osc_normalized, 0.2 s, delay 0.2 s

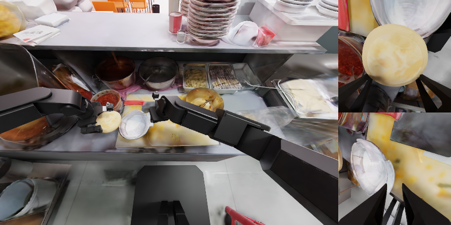R 466 91 101, 0 43 -90, 38 -83 -40, 34. L 437 345 129, 2 -5 -100, -95 -30 0, 93. Base. Camera 219 25 596, 51 -1 -86, 0 -100 1

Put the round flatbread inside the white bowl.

[-0.003, -0.307, 0.184, 0.008, -0.035, -0.082, 0.31, 0.026, -0.229, -0.002, -0.019, -0.006, -0.007, -0.40, 0.000, 0.000, 0.000]
